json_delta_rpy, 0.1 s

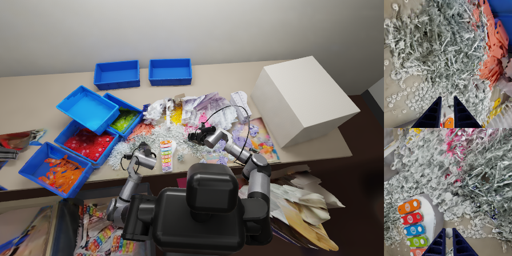R 487 54 113, 34 50 -80, -11 -82 -56, 10. L 416 346 109, 53 27 -80, 78 20 59, 16. Camera -49 38 1284, 48 0 -88, 4 -100 2

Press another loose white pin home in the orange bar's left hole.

{"right": {"position": {"x": -1.1, "y": 5.8, "z": -1.0}, "rotation": {"roll": -0.6, "pitch": -1.7, "yaw": 2.2}, "grip": 0.00}, "left": {"position": {"x": -4.2, "y": 9.0, "z": 0.4}, "rotation": {"roll": -2.7, "pitch": -0.1, "yaw": 3.5}, "grip": 0.16}}
